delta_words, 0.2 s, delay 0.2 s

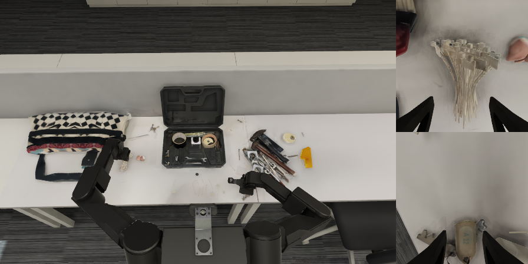R 257 1290 472, -8 99 6, 19 -5 98, 40. L -427 1256 639, 1 100 2, 99 -1 -15, 61. Camera 1306, 0 84 55, 100 -1 0

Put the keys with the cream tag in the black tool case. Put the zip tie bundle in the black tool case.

R down 12 away 1 tipaway 0 open 1 L right 3 down 30 near 2 tipnear 1 cw 1 tipleft 1 close 1
